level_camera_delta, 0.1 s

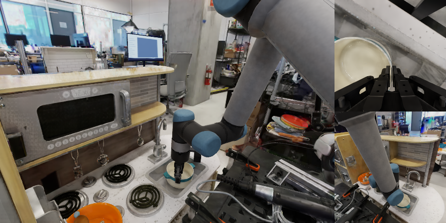R 69 511 535, 0 100 0, -19 0 -98, 5. Camera 572, 2 37 93, 100 -5 0

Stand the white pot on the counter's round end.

R500495500500500500495
